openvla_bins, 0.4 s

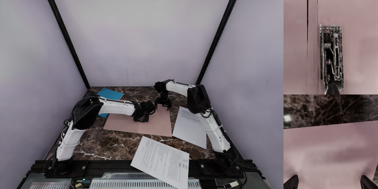R 171 118 874, 2 76 65, 98 12 -18, 85. L 4 179 786, 8 34 94, 99 7 -11, 0. Camera 675, -1 -76 -65

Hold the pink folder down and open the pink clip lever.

128 128 128 128 128 128 225 128 108 101 132 129 125 0
